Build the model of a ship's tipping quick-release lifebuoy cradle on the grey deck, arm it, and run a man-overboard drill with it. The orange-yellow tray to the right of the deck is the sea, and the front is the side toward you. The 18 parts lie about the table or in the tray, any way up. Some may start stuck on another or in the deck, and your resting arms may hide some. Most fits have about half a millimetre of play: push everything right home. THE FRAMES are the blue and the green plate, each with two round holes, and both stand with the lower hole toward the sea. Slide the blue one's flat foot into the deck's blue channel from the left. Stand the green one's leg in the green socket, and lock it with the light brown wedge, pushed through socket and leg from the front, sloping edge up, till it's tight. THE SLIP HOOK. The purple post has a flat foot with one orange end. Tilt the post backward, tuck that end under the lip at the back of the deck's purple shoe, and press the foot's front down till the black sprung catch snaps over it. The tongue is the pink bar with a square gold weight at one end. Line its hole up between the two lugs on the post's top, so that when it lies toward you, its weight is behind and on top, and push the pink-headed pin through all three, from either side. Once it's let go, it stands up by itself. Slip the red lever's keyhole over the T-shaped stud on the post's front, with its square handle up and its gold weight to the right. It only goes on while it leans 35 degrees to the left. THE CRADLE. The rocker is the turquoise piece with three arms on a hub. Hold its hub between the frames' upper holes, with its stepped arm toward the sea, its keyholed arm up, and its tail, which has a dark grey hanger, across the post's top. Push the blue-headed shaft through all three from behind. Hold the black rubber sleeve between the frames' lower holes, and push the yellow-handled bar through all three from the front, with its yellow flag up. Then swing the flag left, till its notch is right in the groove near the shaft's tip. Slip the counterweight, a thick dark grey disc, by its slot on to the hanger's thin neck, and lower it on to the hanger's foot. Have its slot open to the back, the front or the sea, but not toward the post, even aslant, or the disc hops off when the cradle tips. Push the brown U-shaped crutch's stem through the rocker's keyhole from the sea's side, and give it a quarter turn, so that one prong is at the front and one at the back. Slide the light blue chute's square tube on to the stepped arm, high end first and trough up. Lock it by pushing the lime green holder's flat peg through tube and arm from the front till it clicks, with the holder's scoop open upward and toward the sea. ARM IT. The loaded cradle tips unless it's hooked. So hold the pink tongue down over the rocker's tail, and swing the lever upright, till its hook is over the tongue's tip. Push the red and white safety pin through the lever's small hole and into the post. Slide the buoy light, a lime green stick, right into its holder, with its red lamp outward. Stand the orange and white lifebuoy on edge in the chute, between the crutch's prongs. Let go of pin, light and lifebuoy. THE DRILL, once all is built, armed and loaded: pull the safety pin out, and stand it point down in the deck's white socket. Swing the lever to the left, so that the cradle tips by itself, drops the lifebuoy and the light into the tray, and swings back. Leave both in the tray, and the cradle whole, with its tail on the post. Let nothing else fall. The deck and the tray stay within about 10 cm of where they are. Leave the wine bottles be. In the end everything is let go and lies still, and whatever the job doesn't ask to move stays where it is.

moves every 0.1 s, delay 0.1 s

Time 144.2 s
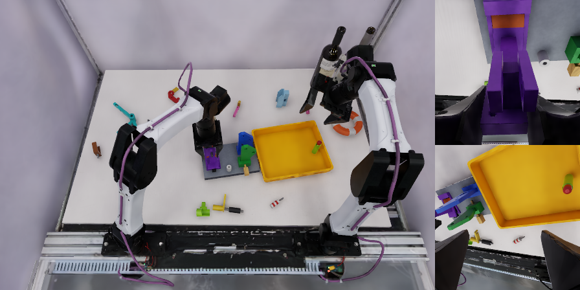C560 R576689387471589535589539476084 L489717364506600503599493511036

L499505508507499502490
L499505508505499502490
L499505508505499502490
L499505508505499502490
L499505507504499502490
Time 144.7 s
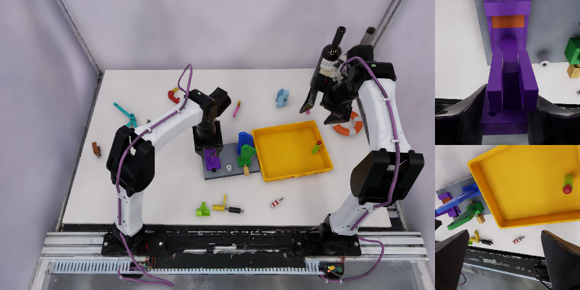C560 R576689387471589535589539476084 L489717364506600506599493511036

L499505506503499502490
L500505506503499502490
L499505506503499502490
L499505506503500502490
L499505505
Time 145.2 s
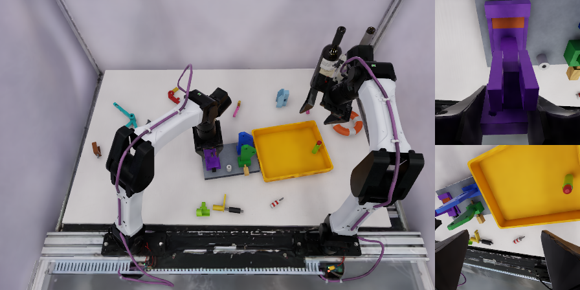C560 R576689387471589535589539476084 L489717364506600507599494512036

L499505505
L499504504
L499504503
L500504503
L499504502
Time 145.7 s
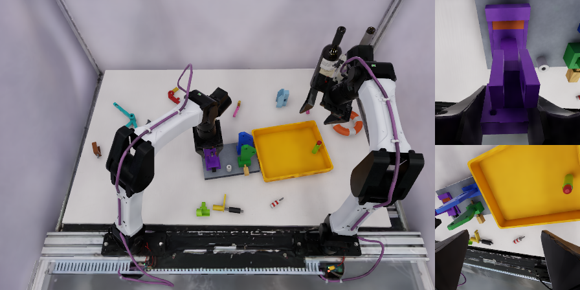C560 R576689387471589535589539476084 L489717365505599509599494512036

L499504502
hold
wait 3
L500502499501500500490
L501502498503499500490
L501504496508499500490
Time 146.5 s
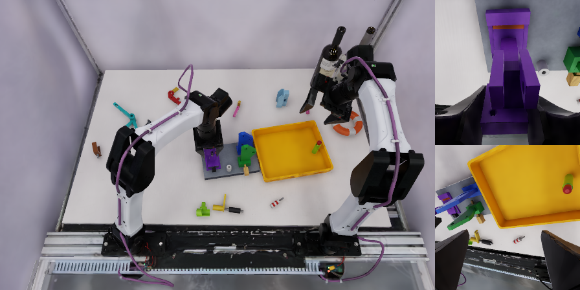C560 R576689387471589535589539476084 L489718366504599511599495512036

L502506495512499501490
L502508494514498501490
L502509494514498501490
L502508496511498501490
L501507498507499500490
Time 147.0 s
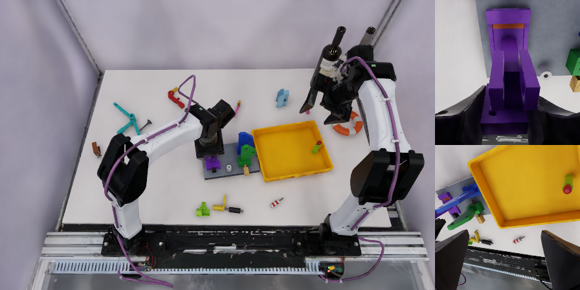C560 R576689387471589535589539476084 L489721363502596527599495511036

L501505500503499500490
L501505499
L501505499
L501505499
L501505499
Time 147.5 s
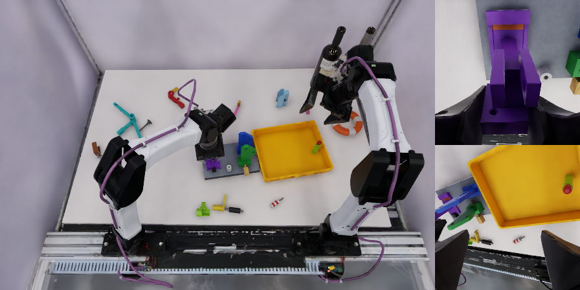C560 R576689387471589535589539476084 L489721363502595530599494511036

L501505499
L501505499
L501505499
L501505499
L501505499
L501505499
L500505499
L501505499
L500503500500500500528
L501500500500500500528
L501500500500500500527
L501496499
L501493499
L501493499
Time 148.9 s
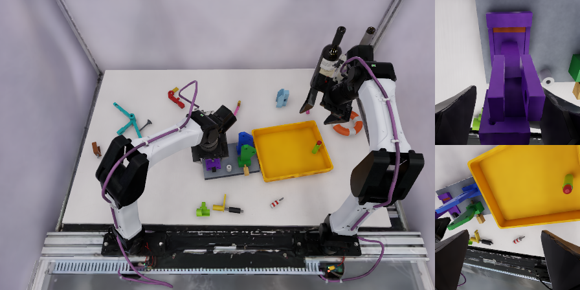C560 R576689387471589535589539476084 L489723363501596530599495512063

L501493498
L501493498
L501493498
L501493498
L501493498
L501493498
L501493499
L502493500
L502493501
L503495501
L503497502
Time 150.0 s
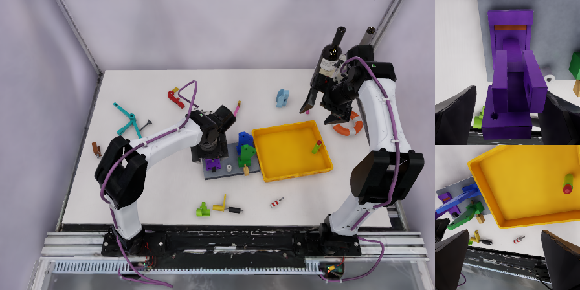C560 R576689387471589535589539476084 L489722363501596530599495512063

L503498502
L502499501
hold
hold
hold
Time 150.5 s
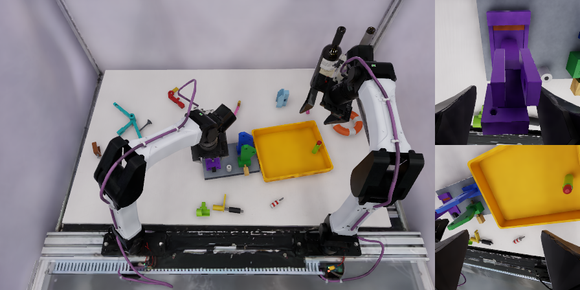C560 R576689387471589535589539476084 L489721363502595530599495512063

R502506510503499497460 L501493501
R505511520506498495460 L501485501
R511522539511496490460 L501478502
R517534553514495486483 L499477501
R523548569518494481487 L497478498
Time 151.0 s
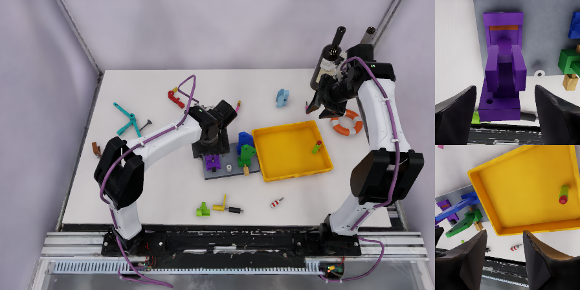C560 R578691394475587542591536480034 L491715365503595531599493511063

R526557578521494477500 L495480497
R525562579523494476500 L494479496
R524563578525494475500 L494479496
R522563570525496476500 L491477495
R521563563525497477500 L490476495
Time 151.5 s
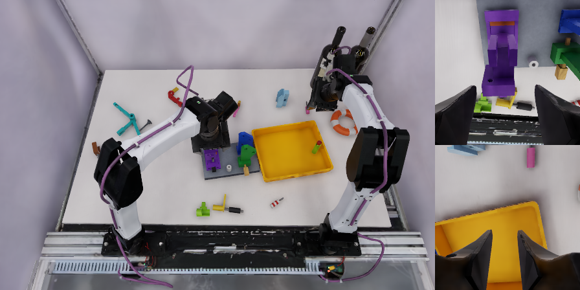C560 R586715416491582556598516491030 L491707365503595531599493511063

R517552552522498481500 L479469492498501503500
R513540545519499485500 L469462489498502504500
R508518535515499490500 L448454484497504505500
R504504526511499494500 L430449480496506507500
R500498516507499496500 L417450484496503505500
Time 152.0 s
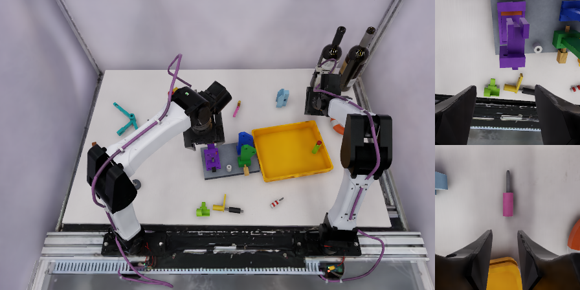C560 R591730427501573568600503494030 L482692362503595532599493510063

R499499510505500497500 L413453488496500504500
R499501507503500497500 L418460500498493499500
R499502507502500498500 L423466509500488496500
R498504504 L438475511501488495500
R499505502 L452481508502490496500
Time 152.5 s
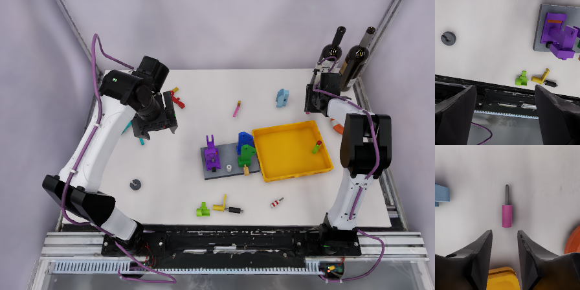C560 R591729430502570571600502495030 L450673363501593536596489526063

R500503501 L475491502500496498500
L490497499
L497502499
L498503501
L499503501
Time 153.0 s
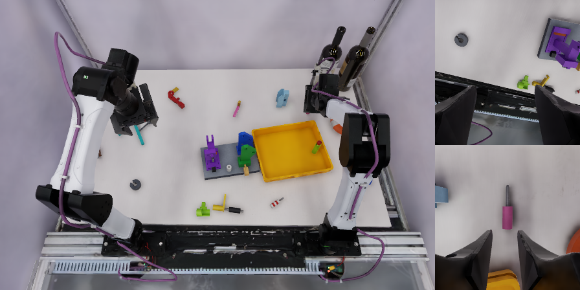C560 R591730430503571571600501495030 L444670363502593537594486531063

L498503502
L498503502
L498503502
L499502502
L499502502
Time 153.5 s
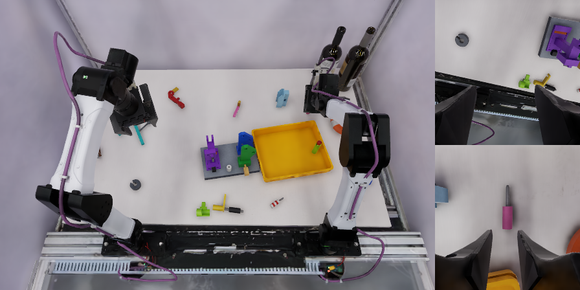C560 R591730430503571571600501495030 L444670363502593536595487529063

L500502502
L500502502
L500502501
hold
hold
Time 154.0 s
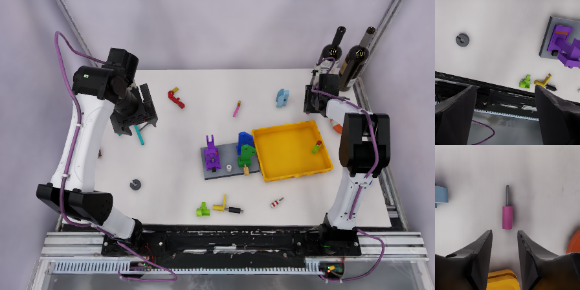C560 R591730430503571571600501495030 L444670363502593536595487529063

hold
R500502501
R500505502
R501513504
R501520506499501499500
R502524510
R502523513
R502514514
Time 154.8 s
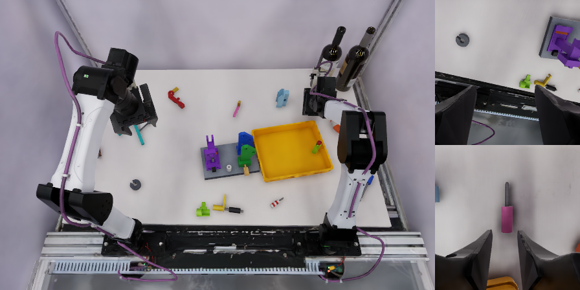C560 R591738430503573568600501494030 L443670363502593536595487529063

R502507513504501499500
R501502509503501500500
R501502506
R501502504
R501502503
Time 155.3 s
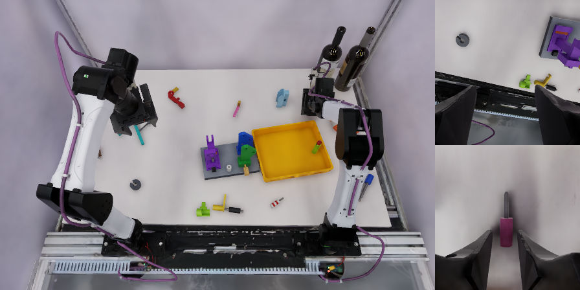C560 R591739433503572570600501494030 L443670363502593536595487529063

R501502502
R501502502
R501502501
hold
hold
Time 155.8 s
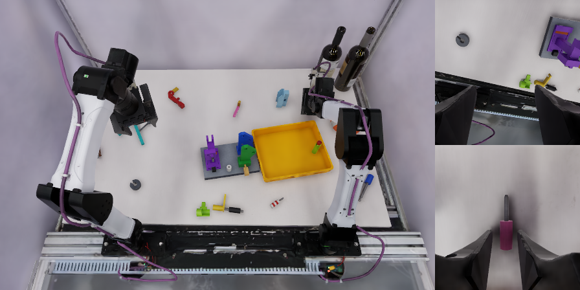C560 R591739434503571570600501494030 L443671363502593535595487529063

R500502499
R500502499
R500502498
R500502498
R500502498
R500503497
R500503497
R500503497
R500503497
R500503497
R500503497
R500503497
R500503497
R500503497
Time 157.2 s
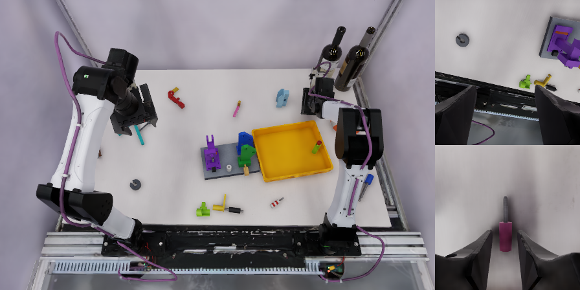C560 R591739434504570571600501494029 L443671363502593536595487529063

R499503497
R499503497
R499503496
R499503497
R499502497
R499502497498500500470
R499503496498500500470
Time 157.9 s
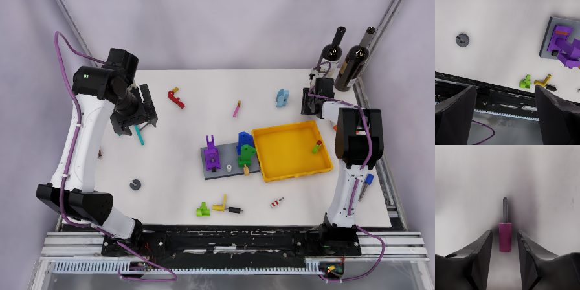C560 R592739434505570571600500493020 L443671363502593536595487529063

R498502497498499500480
R498502497498499500487
R498502497498499500487
R498502497498499500487
R498502497
R498502497
R498502497
R498502497
R498502497
R498502497
R499502497
R499502498
R499501498
R499501498
hold
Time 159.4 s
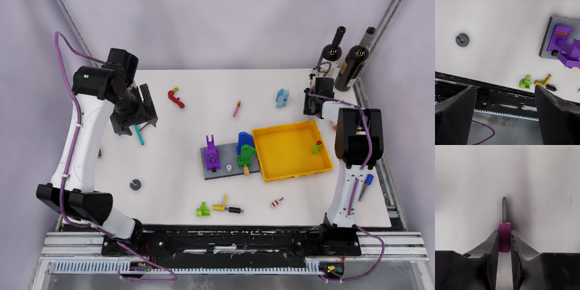C560 R592739434505570571600500493013 L443671363502593536595487529063

hold
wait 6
R500489500 L507506510501507500460
R501478500501500500490 L513512519503514500460
R503457496 L523523538506526500467
R506437495503501499490 L532531553508536500494
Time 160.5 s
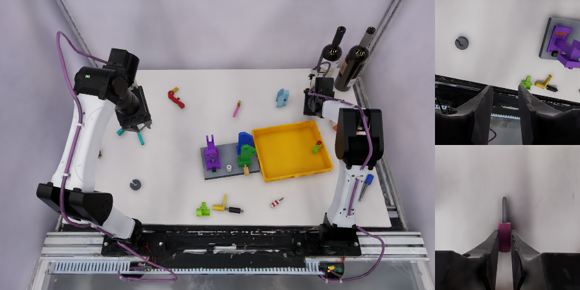C560 R591740431504575566600500494013 L444673366504593537596487523023

R509412492506502499490 L543540569512548501500
R511388496512503498490 L552546577516556502500
R513372497518504498490 L556548577521559502500
R514369493520504498490 L557545575525560502500
R513380483518504498490 L557542570529559502500
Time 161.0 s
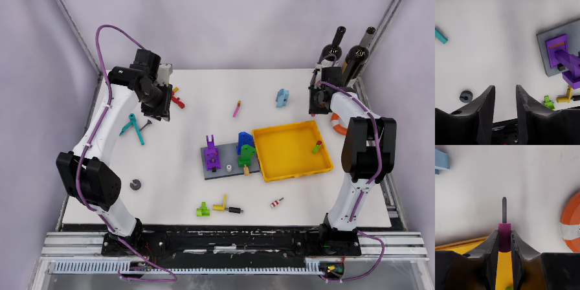C560 R590721419503581559600500495013 L455690387522590538596488473020

R514393475515504498490 L558539567532559503500
R514402467514505498490 L560538560534558503500
R515406462514505498490 L562537556536557503500
R514411460515505498490 L562535549538555503500
R512414460516505498490 L563532544540554503500
